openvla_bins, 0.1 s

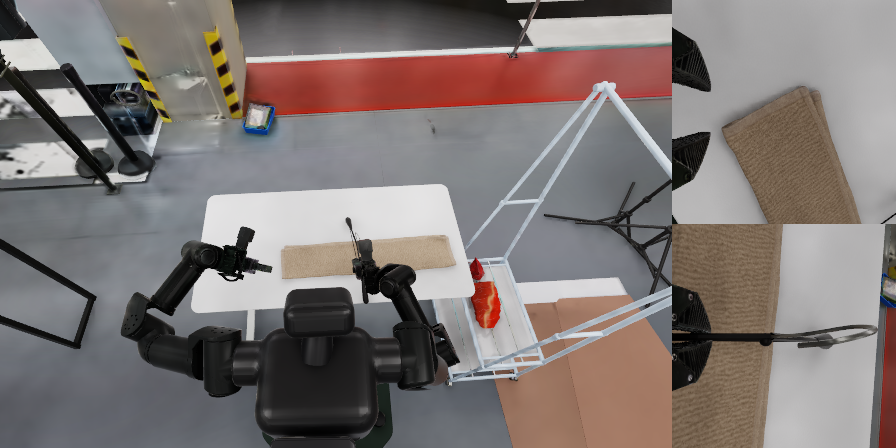R 94 148 1439, -12 -17 98, 98 -16 10, 5. L -283 175 1388, 32 21 92, 91 19 -36, 38. Camera 1411, 0 -51 -86

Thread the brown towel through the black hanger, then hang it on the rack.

128 128 128 128 128 128 0 128 128 128 128 128 128 98
